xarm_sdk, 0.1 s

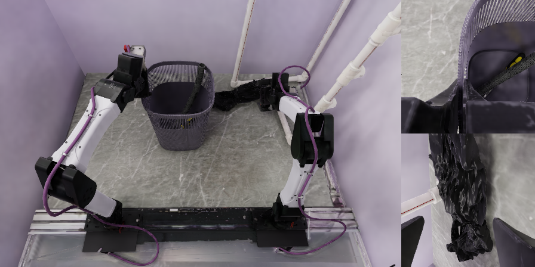R 531 -284 101, 73 -7 -68, -68 -16 -71, 83. L 398 193 283, 80 -4 -60, 0 -100 6, 5. Camera -183 19 943, 51 -3 -86, -1 -100 3
right.set_servo_cartesian([530.7, -283.7, 101.1, -133.8, -9.2, -86.5])
right.set_gripper_position(787)
left.set_servo_cartesian([397.8, 192.7, 283.0, 174.2, -53.1, 4.5])
left.set_gripper_position(51)

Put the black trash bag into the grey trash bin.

right.set_servo_cartesian([542.6, -286.4, 92.9, -133.1, -8.1, -86.3])
right.set_gripper_position(801)
left.set_servo_cartesian([394.9, 192.1, 279.2, 173.8, -51.9, 4.8])
left.set_gripper_position(0)
